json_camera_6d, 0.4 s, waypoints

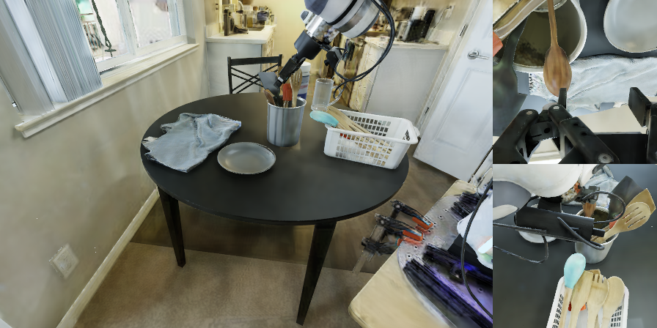R 111 -269 782, -51 57 64, -41 49 -77, 64. Camera 462, 1 -83 -56
{"arm": {"position": [0.111, -0.269, 0.782], "rotation": [0.756, 0.654, 0.018, -0.410, 0.495, -0.766], "gripper": 0.064}}

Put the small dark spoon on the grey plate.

{"arm": {"position": [0.107, -0.269, 0.844], "rotation": [0.705, 0.684, 0.185, -0.331, 0.549, -0.768], "gripper": 0.064}}
